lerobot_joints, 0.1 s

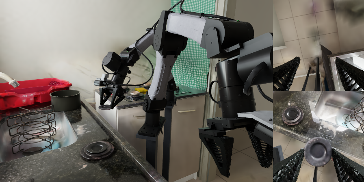R joints 64 108 77 -24 -4 -5, 201 236 100, 19 53 -82, 94 -35 -1, 68. L joints 126 115 101 -57 0 -1, -274 573 137, -19 27 -95, 80 60 0, 93. Camera -186 922 348, 33 -91 -23, -94 -34 0
{"right_j1.pos": 63.9, "right_j2.pos": 108.2, "right_j3.pos": 76.9, "right_j4.pos": -24.2, "right_j5.pos": -4.0, "right_j6.pos": -4.8, "right_grip.pos": 73, "left_j1.pos": 125.9, "left_j2.pos": 114.9, "left_j3.pos": 101.4, "left_j4.pos": -57.3, "left_j5.pos": -0.1, "left_j6.pos": -0.9, "left_grip.pos": 99}

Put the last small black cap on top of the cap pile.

{"right_j1.pos": 68.3, "right_j2.pos": 121.3, "right_j3.pos": 95.9, "right_j4.pos": -30.5, "right_j5.pos": -8.2, "right_j6.pos": -11.4, "right_grip.pos": 59, "left_j1.pos": 125.9, "left_j2.pos": 114.9, "left_j3.pos": 101.4, "left_j4.pos": -57.3, "left_j5.pos": -0.1, "left_j6.pos": -0.9, "left_grip.pos": 100}
